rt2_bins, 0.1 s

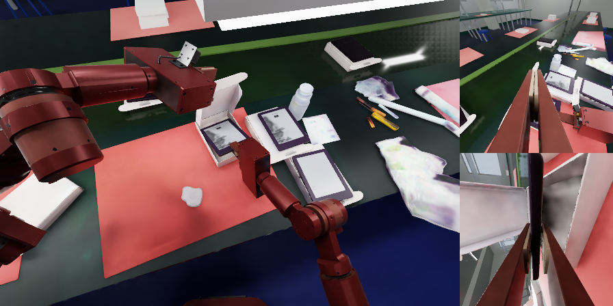R 704 -40 64, 83 43 -35, -32 -14 -94, 8. L 749 21 284, 65 -61 -44, -68 -73 1, 0. Base. Head 0 60. Camera 402 -2 560, 50 -4 -87, -3 -100 3

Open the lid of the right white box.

0 132 129 126 127 128 128 255 128 128 128 128 128 128 255 128 128 128 128 128
